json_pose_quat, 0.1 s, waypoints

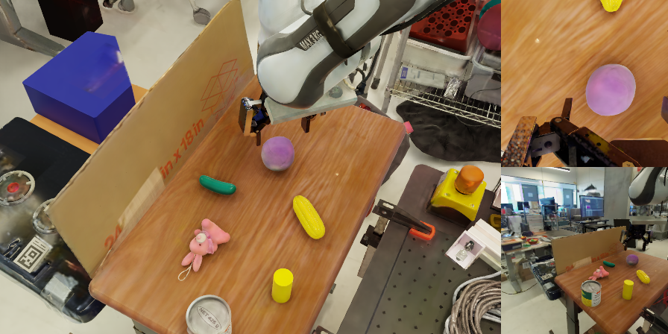R 570 -124 84, 0 -1 -100, 63 78 0, 88. Camera 283 453 797, 32 -53 -78, -85 -52 0
{"arm": {"position": [0.570, -0.124, 0.084], "rotation": [0.002, 0.333, 0.943, -0.002], "gripper": 0.088}}

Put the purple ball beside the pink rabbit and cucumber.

{"arm": {"position": [0.580, -0.130, 0.079], "rotation": [0.001, 0.334, 0.942, -0.002]}}
